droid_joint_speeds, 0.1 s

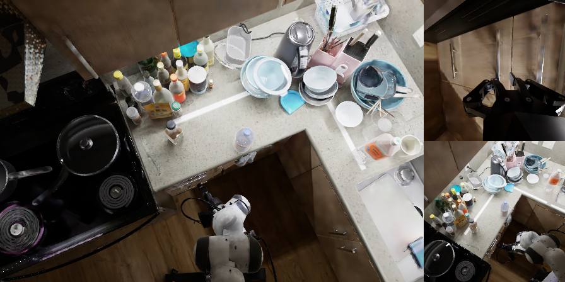R joints -8 78 0 -97 136 120 -79, 590 45 -169, 72 50 -47, 46 16 87, 35. Camera 444 6 1464, 23 -2 -97, -7 -100 1

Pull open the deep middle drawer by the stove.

[0.12, 0.33, 0.05, 0.57, 0.02, 0.21, 0.14, 0.60]
